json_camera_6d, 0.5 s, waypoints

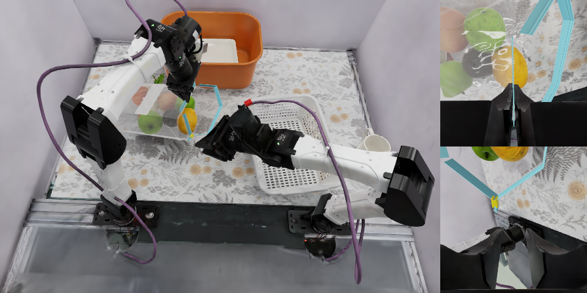R -47 -1 757, -70 -14 70, 54 55 64, 31. L -98 -149 795, 16 21 96, 94 27 -22, 1. Camera 853, 2 -46 -89
{"right": {"position": [-0.047, -0.001, 0.757], "rotation": [0.473, -0.825, 0.309, 0.536, 0.547, 0.643], "gripper": 0.031}, "left": {"position": [-0.098, -0.149, 0.795], "rotation": [0.310, -0.939, 0.150, 0.937, 0.274, -0.218], "gripper": 0.001}}

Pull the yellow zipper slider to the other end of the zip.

{"right": {"position": [-0.048, -0.007, 0.754], "rotation": [0.482, -0.822, 0.304, 0.529, 0.549, 0.647], "gripper": 0.030}, "left": {"position": [-0.090, -0.142, 0.817], "rotation": [0.290, -0.943, 0.165, 0.936, 0.243, -0.253], "gripper": 0.000}}
